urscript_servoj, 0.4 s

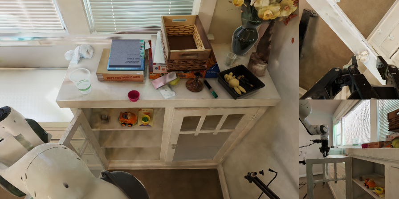R joints 15 15 21 -107 -8 121 109, 510 345 315, 0 0 -100, 93 36 0, 38. Camera 96 -23 1143, 59 -14 -79, -23 -97 0
servoj([0.2627, 0.2581, 0.3654, -1.8670, -0.1416, 2.1073, 1.9026])
rq_move(145)

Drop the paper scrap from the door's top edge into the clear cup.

servoj([0.2634, 0.2653, 0.3614, -1.9118, -0.1491, 2.1629, 1.9078])
rq_move(148)
